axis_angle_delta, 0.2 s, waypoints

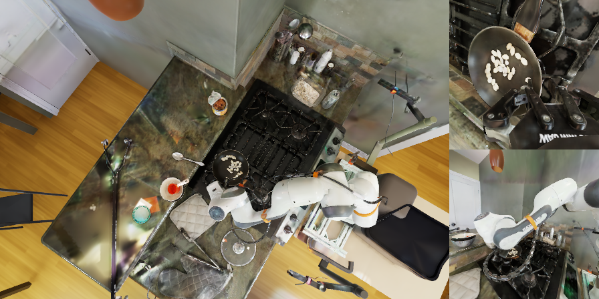R 587 270 94, 13 -43 -89, -29 84 -45, 36. Camera 520 386 1540, 12 -19 -97, -85 -53 0

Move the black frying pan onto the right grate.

position: -0.2 -0.2 -0.2; rotation: 0.89 -0.37 0.27 1.4; gripper: 3.2
